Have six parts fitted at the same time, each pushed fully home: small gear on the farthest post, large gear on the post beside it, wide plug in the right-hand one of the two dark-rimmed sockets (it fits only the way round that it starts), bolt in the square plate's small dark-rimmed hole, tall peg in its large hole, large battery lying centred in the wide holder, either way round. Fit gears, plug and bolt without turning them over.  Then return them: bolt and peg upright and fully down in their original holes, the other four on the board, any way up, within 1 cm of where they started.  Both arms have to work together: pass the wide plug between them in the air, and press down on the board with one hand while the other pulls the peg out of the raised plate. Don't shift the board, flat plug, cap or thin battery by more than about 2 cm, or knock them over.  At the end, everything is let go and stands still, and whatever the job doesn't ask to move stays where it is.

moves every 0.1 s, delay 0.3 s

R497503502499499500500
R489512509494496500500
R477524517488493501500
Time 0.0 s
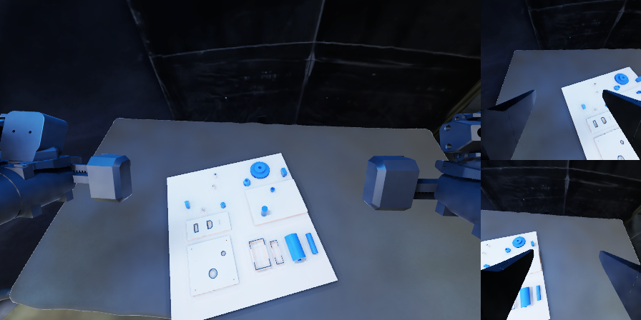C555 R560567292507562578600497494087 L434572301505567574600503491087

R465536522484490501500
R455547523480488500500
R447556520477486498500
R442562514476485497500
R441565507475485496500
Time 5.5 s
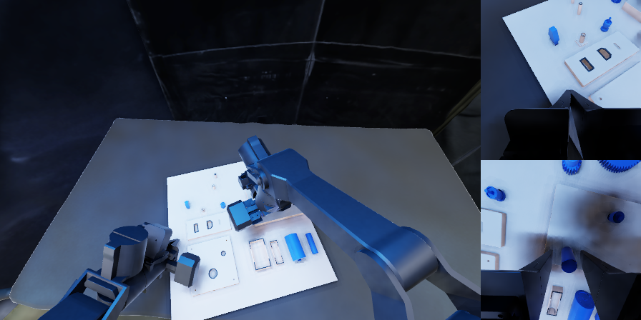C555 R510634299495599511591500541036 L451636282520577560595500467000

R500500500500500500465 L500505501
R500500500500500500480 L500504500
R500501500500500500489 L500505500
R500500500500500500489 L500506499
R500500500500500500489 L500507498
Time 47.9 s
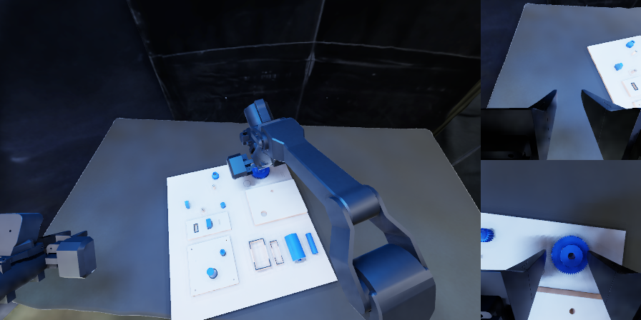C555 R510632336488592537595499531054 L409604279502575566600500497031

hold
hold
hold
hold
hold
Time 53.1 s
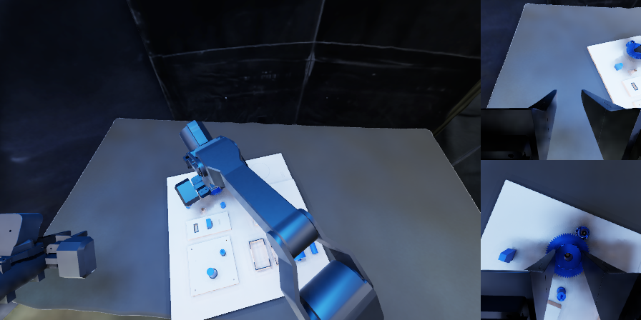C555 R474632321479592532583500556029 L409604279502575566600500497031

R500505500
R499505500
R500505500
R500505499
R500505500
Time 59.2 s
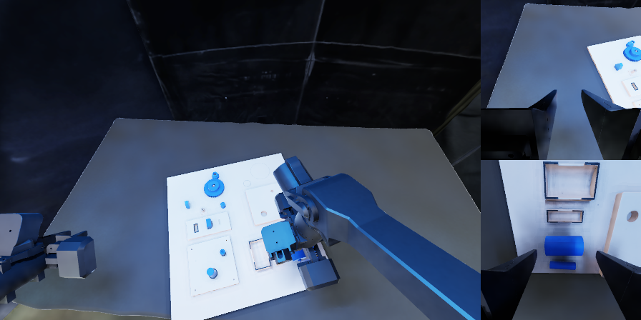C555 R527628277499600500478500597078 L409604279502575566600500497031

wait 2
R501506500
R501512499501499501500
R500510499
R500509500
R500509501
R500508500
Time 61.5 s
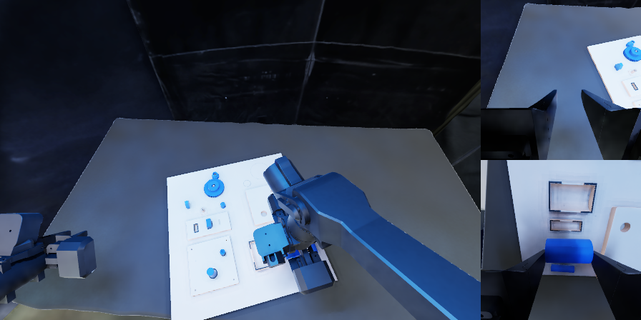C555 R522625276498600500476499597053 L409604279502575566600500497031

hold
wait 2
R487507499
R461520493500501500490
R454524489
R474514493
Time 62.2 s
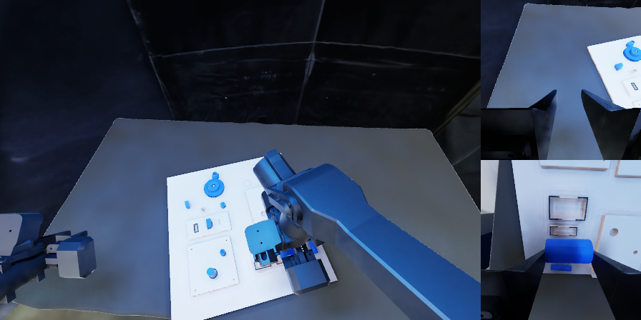C555 R518620275499600500476499597053 L409604279502575566600500497031

R495504499
hold
hold
hold
R500502500499501500490
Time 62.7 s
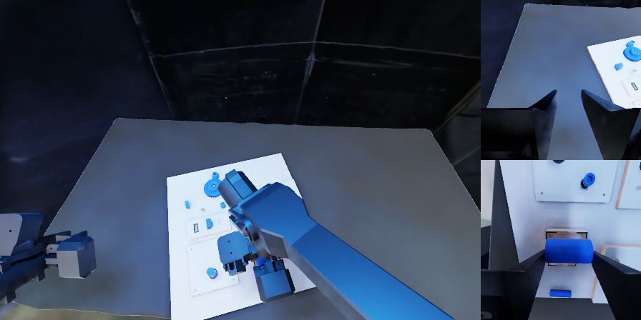C555 R506627273499600500477499597053 L409604279502575566600500497031

R499503500
R499504500
R500504500
R500505500
R500504500
R499504500
R500504499
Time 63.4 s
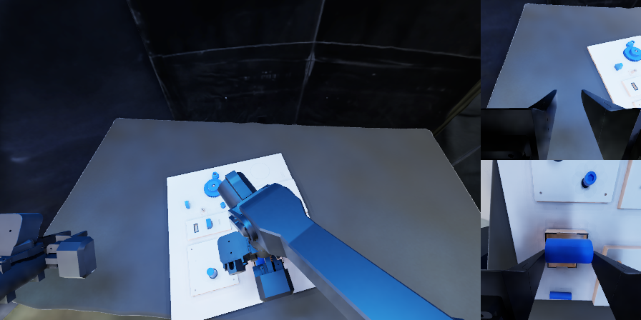C555 R506628273499600500478500597053 L409604279502575566600500497031

R500505499
R500505500
R499503500
R500503499
R500504499
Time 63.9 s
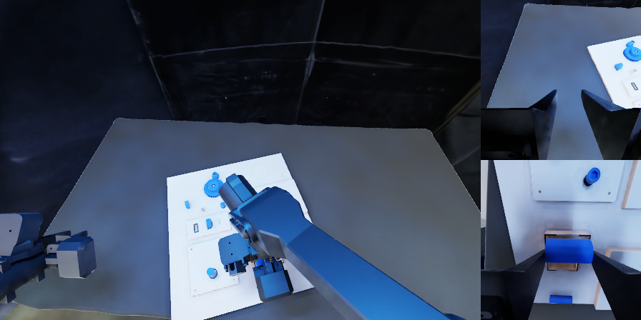C555 R506631273499600500478500597053 L409604279502575566600500497031

R500505500
R499504501
R500503500
R500503499
R500504500
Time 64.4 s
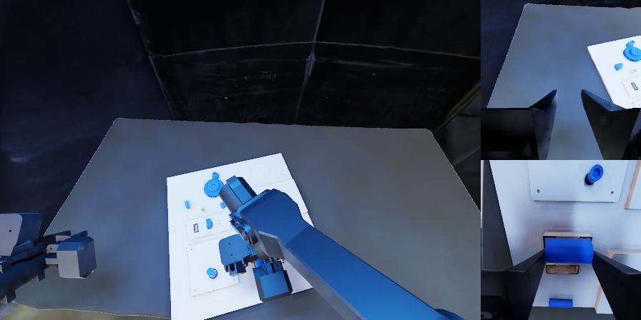C555 R506632273499600500478500597053 L409604279502575566600500497031

R500505500
R500505500
R500504499
R500500500
hold
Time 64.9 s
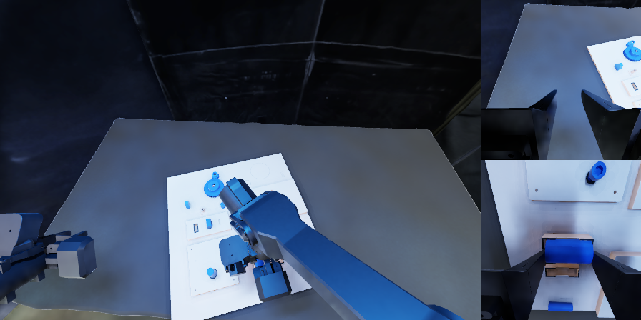C555 R505634273499600500478500597053 L409604279502575566600500497031

hold
hold
hold
R499501500500500500520
R499501500500500500520
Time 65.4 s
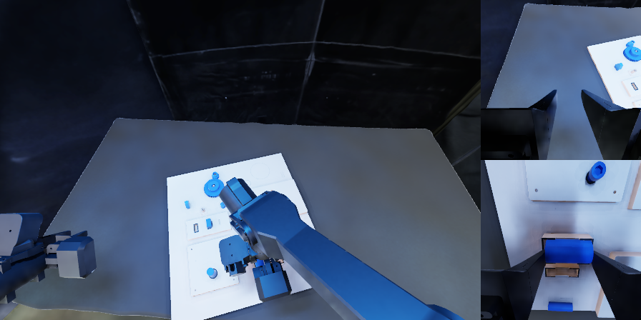C555 R505634273499600500478500597053 L409604279502575566600500497031

R500501500500500500519
R501501498
hold
hold
hold
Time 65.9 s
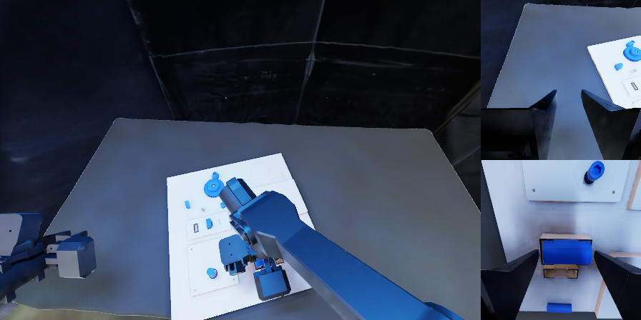C555 R505634274499600501478499597073 L409604279502575566600500497031

hold
R501489501501500501500
R502477502502501502500
R506468505507503506461
R510467507512505509461
R511466509514506511476
R511465509514506511500
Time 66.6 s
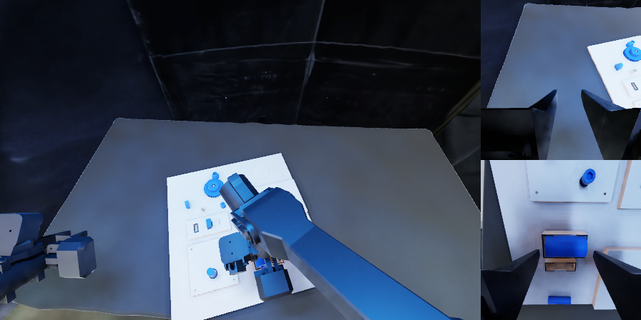C555 R506629274496600503479497598064 L409604279502575566600500497031

R511465509514505511510
R512465509514506511500
R510471507512505509500
R508476506510504508500
R504488503505502504500
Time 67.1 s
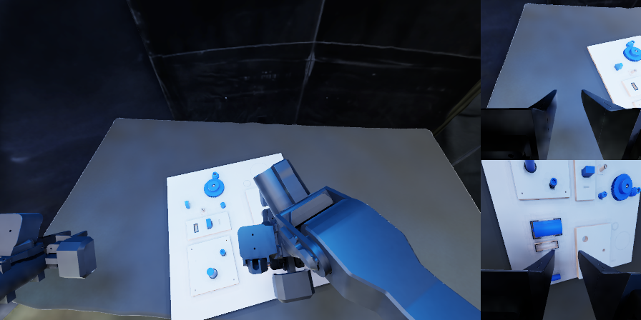C555 R512611278480594527491471595031 L409604279502575566600500497031

R501496501
hold
hold
hold
R501499501501500501500
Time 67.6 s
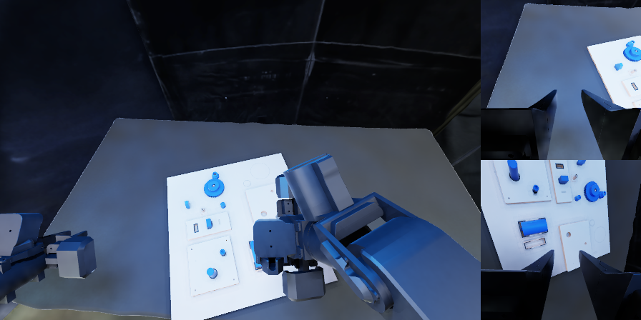C555 R514603280474588539499460592033 L409604279502575566600500497031

R505497502505502503500
R510494502510503506500
R514491503514505509500
R517489503518506510500
R520488501521506510500
R521488499522506510500
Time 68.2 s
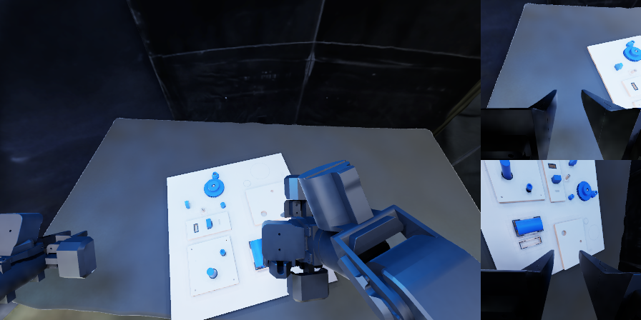C555 R517601281470583547504452587033 L409604279502575566600500497031

R521487497522506510500
R520489495521505508500
R517491494518504506500
R512494495514503505500
R508496497509502503500
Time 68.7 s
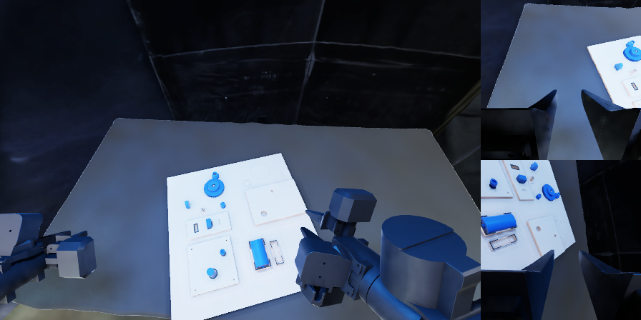C555 R526596281465558574521428566033 L409604279502575566600500497031

R503498498504501501500
hold
hold
hold
hold
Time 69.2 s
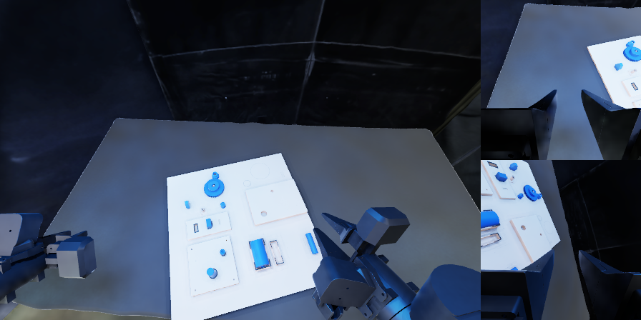C555 R531593279466539586529418549033 L409604279502575566600500497031

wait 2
L501501501
L505503504498499499500
L510506509495498497500
L515508513494497495500
L521511516493497495500
L526513518492496495500
L532515519491495496500
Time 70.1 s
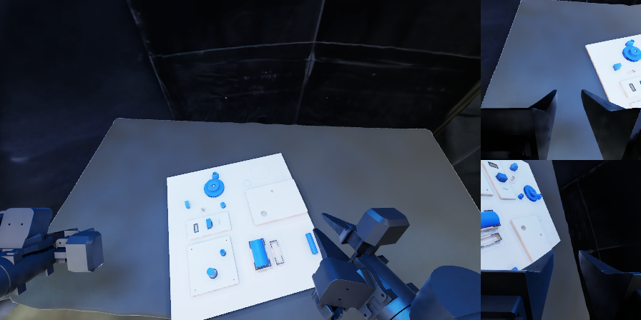C555 R531593278466539586529418549033 L411606280502577564600499498031

L537517519491494497500
L542519518491494498500
L547520516492494500500
L550520513494493501500
L551520509497493502500
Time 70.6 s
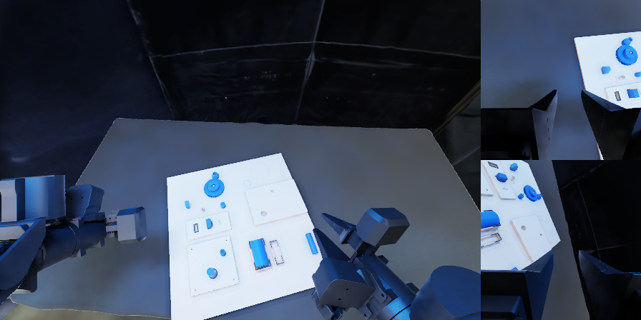C555 R531593278466539586529418549033 L428614289503586550599492507031

L552519505499494503500
L550518501500495503500
L546516497501496503500
L541514496502496502500
L534512495503497502500
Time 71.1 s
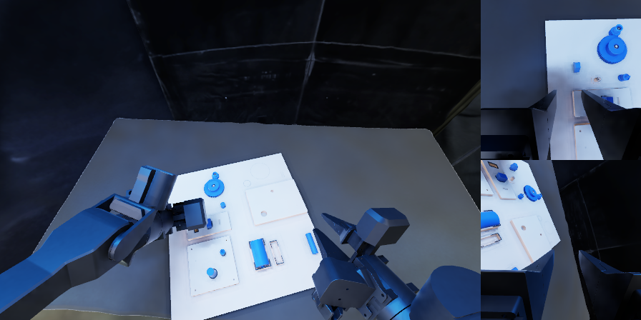C555 R531593278466539586529418549033 L453624293495590543598497518031

L525508495503498501500
L514504497
L506502500
hold
hold
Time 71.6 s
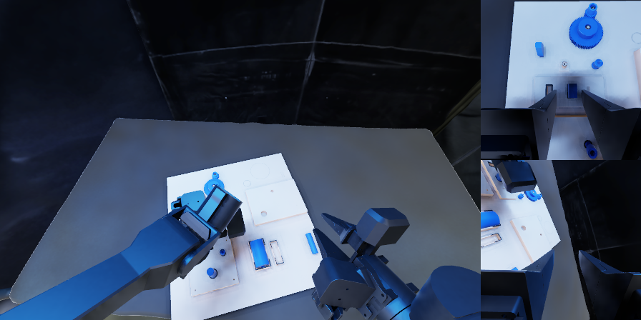C555 R531593278466539586529418549033 L470630290489588546598501522031

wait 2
L501505500
L501510500500500501500
L500512499
L500511499
L500508500
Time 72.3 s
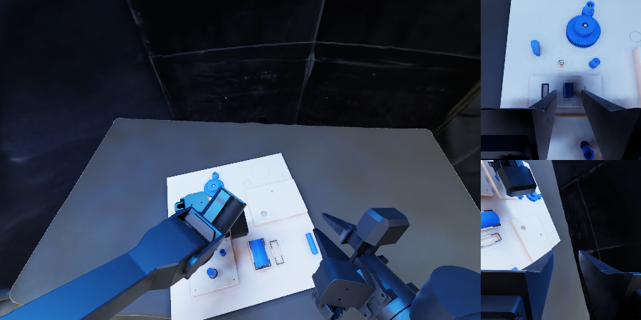C555 R531593278466539586529418549033 L471632290489588546598501522031

L500505500
L499502500500500500469
L499501499500500500469
L500501499500500500483
L500500500500500500492
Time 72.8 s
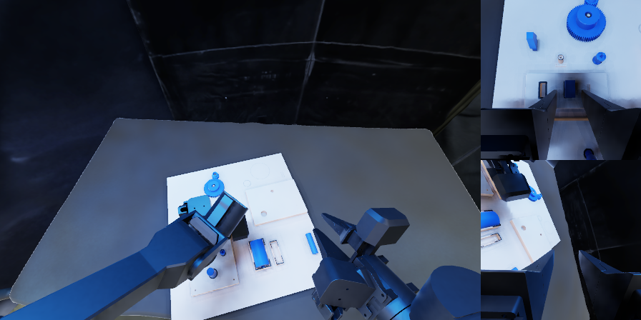C555 R531593278466539586529418549033 L471636290488588546597501522024

L500500500500500500492
L500500500500500500492
L500494500
L499488500
L501483500
L501481499501501500492
L504479497502508501492
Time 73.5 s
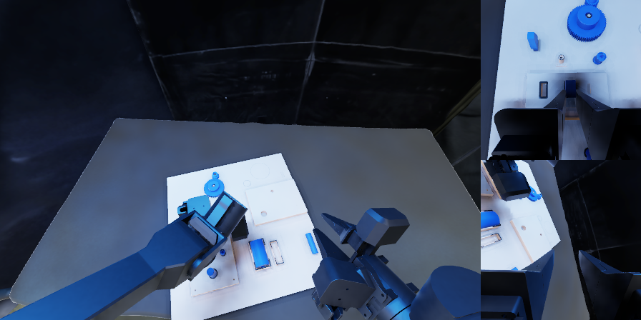C555 R531593278466539586529418549033 L470634290488588546597502522009

L506478496502514501492
L508475495503518501492
L508474494503519502492
L508473494504520502492
L509473494504520502492
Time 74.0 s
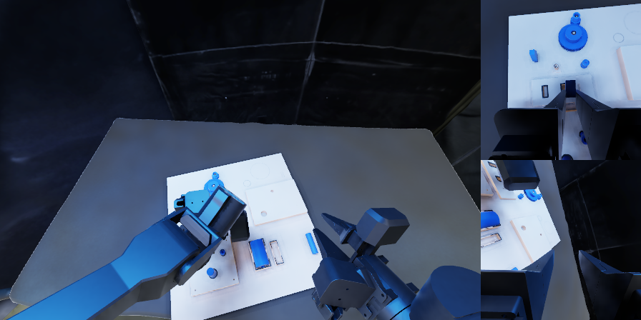C555 R531593278466539586529418549033 L472624290494586550600502510009

L509472494503520501492
L509473494503520502492
L507477495503516501492
L506481495503513501492
L503490497501507500492
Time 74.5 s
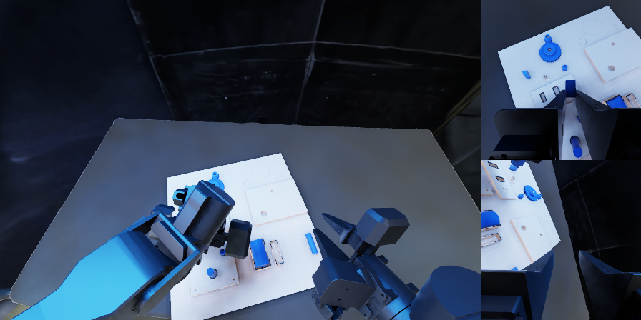C555 R531593278466539586529418549033 L477611287510584554597504476009

L502496499
hold
hold
hold
hold
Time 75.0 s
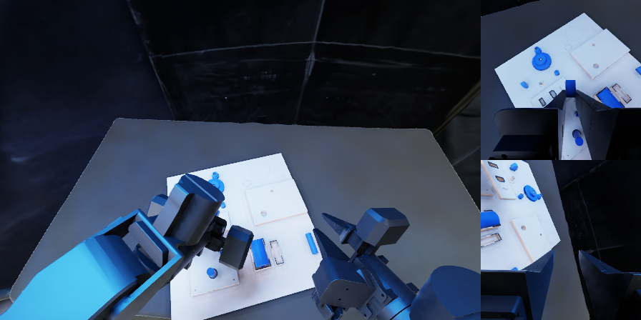C555 R531593278466539586529418549033 L479604286518582554592505461009

L500500500500501501492
L501499499502504501492
L503499498503508501492
L506499496504512501492
L507498494506515502492
L507497493508518503492
L508496492510521503492
L509496491512523503492
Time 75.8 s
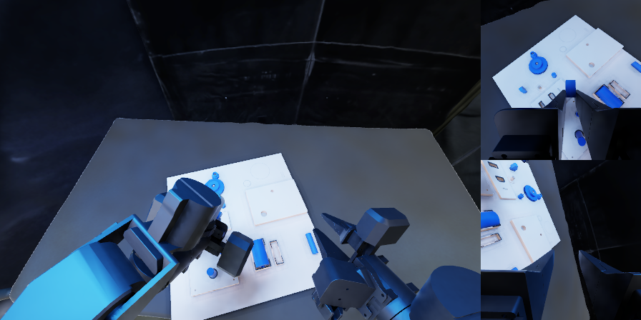C555 R531593278466539586529418549033 L480604285523580555587508451009

L510495489514525504492
L509495488516525505492
L509494487517525505492
L509494487519524505492
L509493486520524505492
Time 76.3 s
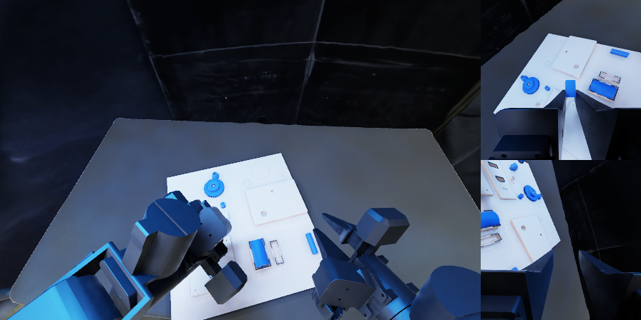C555 R531593278466539586529418549033 L485602281541571557561525425009

L507494486521523506492
L506494485521522505492
L505494486521520505492
L505495486519517504492
L504495487518515504492
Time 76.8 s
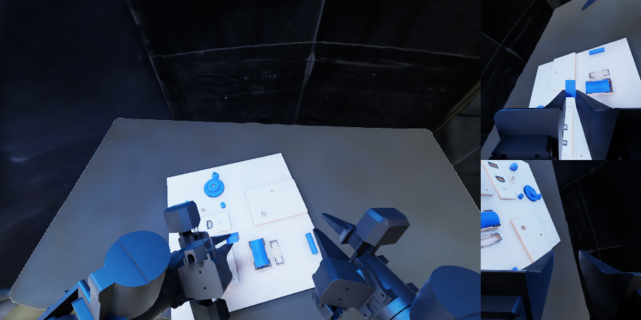C555 R531593278466539586529418549033 L490598274561556557524555420009

L503495489517513503492
L502496491514510503492
L502498493510507502492
L501499496506504501492
hold
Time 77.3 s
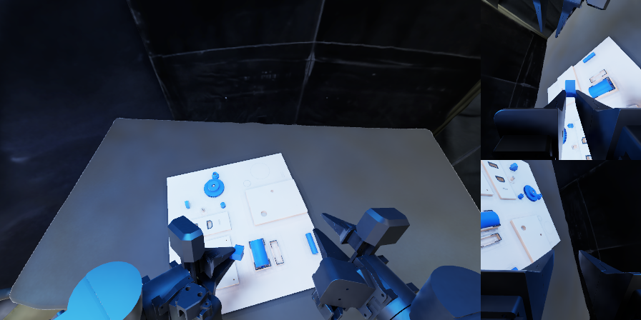C555 R531593278466539586529418549033 L492596268573543553502577436009

hold
hold
hold
hold
hold
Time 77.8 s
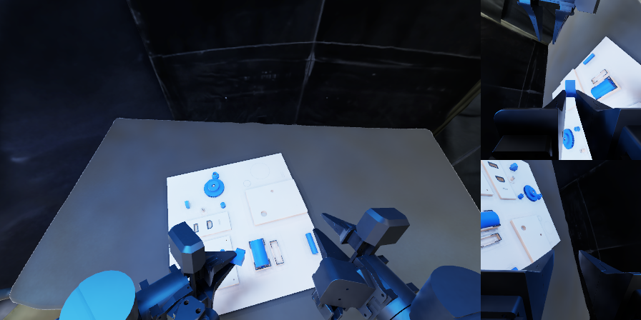C555 R531593278466539586529418549033 L493595266576539552496582444009

hold
R492501498500497500500
R471502492500489500500
R447502482500480500500
R433502471500474500500
R432503463500473500500
R443503462500476500500
R464502473500484500500
R486500489500493501500
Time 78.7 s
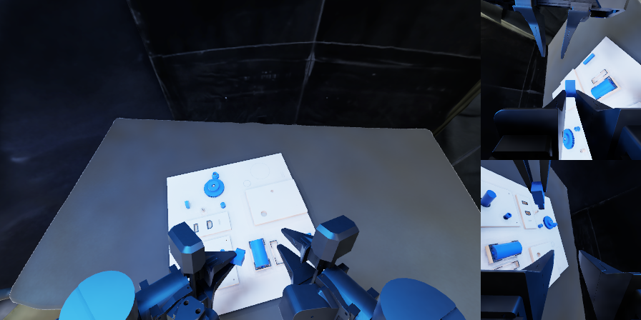C555 R510594270443538573514418555033 L493595266576539552496583444009

R497500498
hold
hold
hold
R499501500
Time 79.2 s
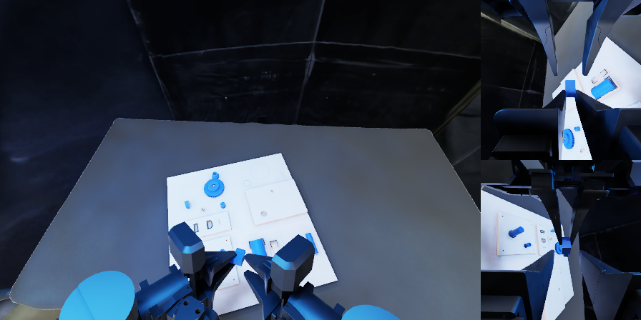C555 R497594262430538561505418557033 L493595266576539552496583444009

R497502501
R496502502
R497502503
R499501502
R498501502
R497502503
R497502503
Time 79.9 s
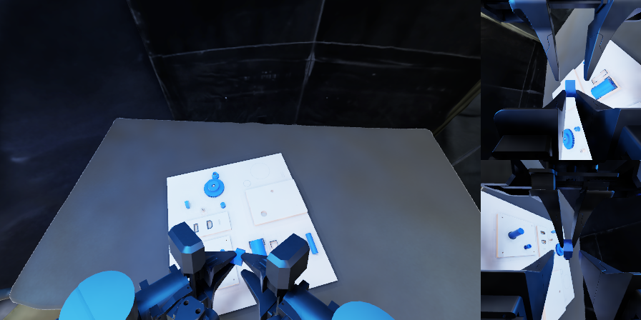C555 R496595262430538560504418557033 L493595266576539552496583444009

R497501503
R498501502
R499500501500500500468
R500500500500500500468
R500500500500500500483
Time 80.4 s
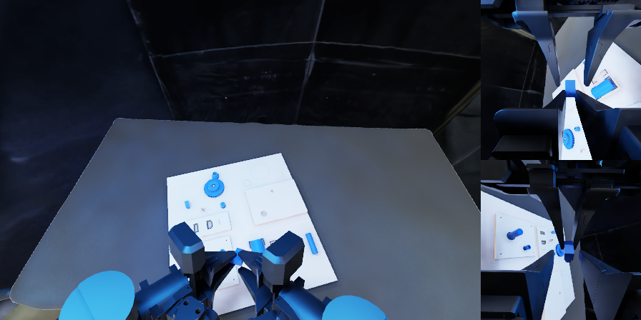C555 R495596264430538560504418557033 L493595266576539552496583444009

R500501500500500500492
R500500500500500500492
R500500500500500500492
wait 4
L500500500500500500526
L500499500500500500526
L500500500499500500522
hold
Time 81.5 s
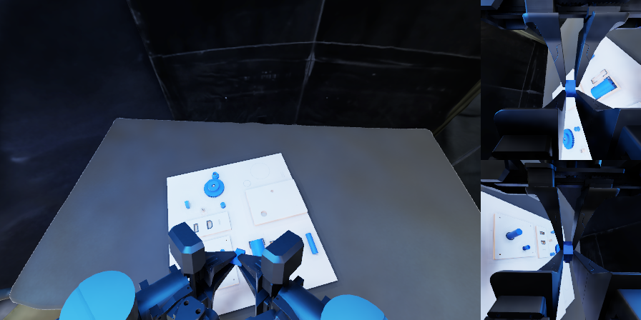C555 R495596264430538561504418557009 L493595266576539552496583444009

hold
hold
hold
hold
L492493499500498500500
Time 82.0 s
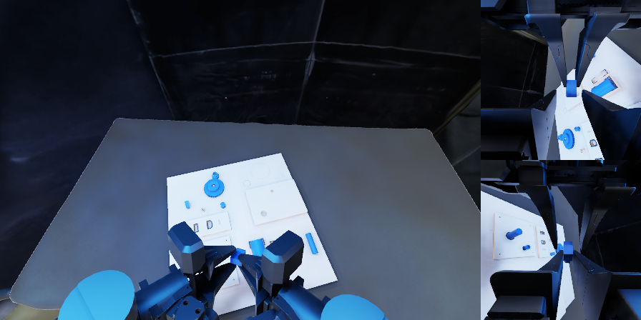C555 R495596264430538561504418557009 L493595266576539552496582444032

L483485498500497500500
L475473508500493500500
L472467518500489500500
L470462522501486500500
L470463522501486500500
L469463522500486500500
L469464523500487500500
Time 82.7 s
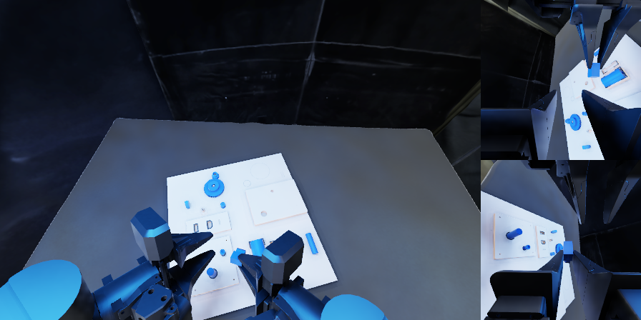C555 R495596264430538561504418557009 L483584270569539561503582443032

L475470518500489500500
L480476514500491500500
L489488508500495500500
L496496503
hold
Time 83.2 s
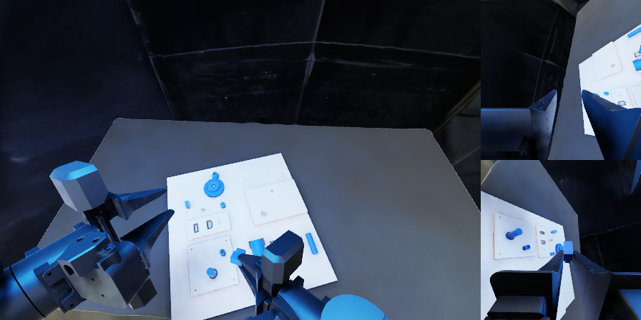C555 R495596264430538561504418557009 L469567281554539574516582446032

hold
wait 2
R500500502499501501492
R500501510497504502492
R501501520494508505492
R503502531491512508492
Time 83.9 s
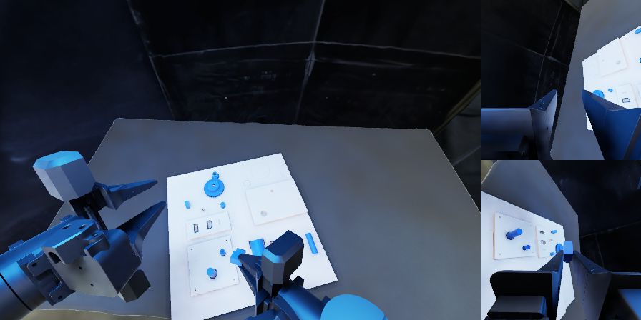C555 R495596264430538561505418557009 L467565283552539576517583446032

R505504540488516511492
R507507547487519513492
R511512553486521515492
R515516557485522517492
R520521559485524519492
